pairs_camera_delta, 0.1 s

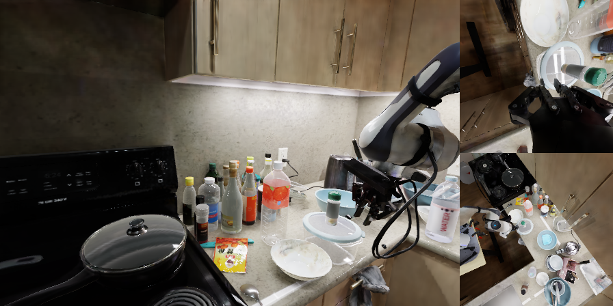R 406 198 682, -16 90 41, -31 -44 84, 32. Camera 490, 2 -98 -20

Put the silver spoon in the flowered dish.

position x=-23 y=+12 z=-52 rotation rx=-0.2 ry=-12.4 rz=-6.8
